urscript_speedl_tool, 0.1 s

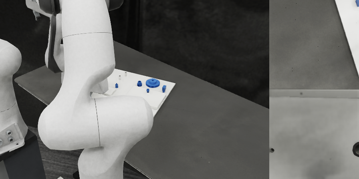R -200 796 1111, 2 99 -13, 91 -8 -42, 15. L -357 535 1262, -4 100 -3, 74 1 -68, 78. Camera 840, 0 57 82, 100 0 0

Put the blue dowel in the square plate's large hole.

speedl(in_tool([0.001, 0.000, 0.009, 0.00, 0.00, 0.00]), a=5) # right
rq_move(255) # right
speedl(in_tool([0.000, 0.000, 0.000, 0.00, 0.00, 0.00]), a=5) # left
rq_move(0) # left
